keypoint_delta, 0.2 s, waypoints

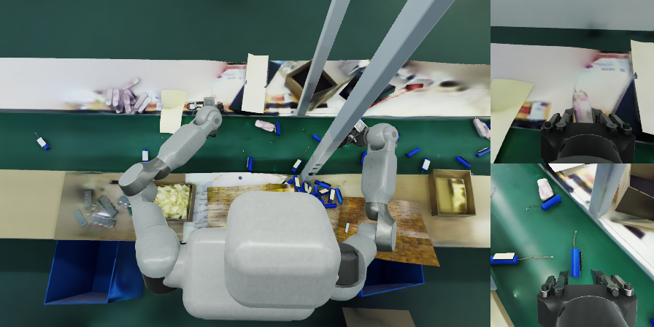R 374 1285 530, -39 86 32, 60 -3 80, 42. L -152 1261 698, -4 74 68, 100 -1 7, 35. Camera 1336, -1 95 30, 100 1 0

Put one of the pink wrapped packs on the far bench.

R499501500502500503496500496 L443503534479499499513499500
